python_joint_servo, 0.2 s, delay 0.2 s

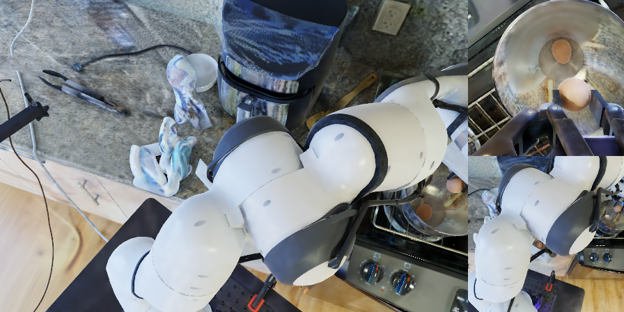R joints -18 24 -14 -94 3 118 -15, 580 -341 190, 0 -4 -100, 31 95 -4, 35. Camera 9 -141 1040, 35 25 -90, 59 -81 0
arm.servo_j([-0.312, 0.417, -0.244, -1.633, 0.059, 2.054, -0.258])
arm.gripper.move(0.035)

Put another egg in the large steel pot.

arm.servo_j([-0.338, 0.463, -0.228, -1.541, 0.102, 1.994, -0.307])
arm.gripper.move(0.034)
